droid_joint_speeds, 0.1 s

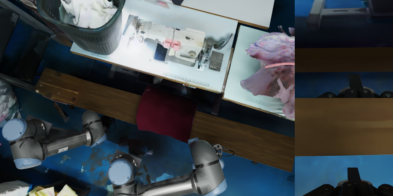R joints -143 -166 -98 4 100 -57, 291 -829 413, 26 -5 -97, 6 -100 7, 0. L joints -137 -222 -65 58 131 -37, 306 14 189, 82 7 -57, 9 -100 0, 0. Camera 170 -370 2155, 19 7 -98, 36 -93 0

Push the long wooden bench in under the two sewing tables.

[0.00, 0.00, 0.00, 0.00, 0.00, 0.00, 1.00, 0.02, -0.03, 0.03, 0.01, -0.01, 0.02, 1.00]
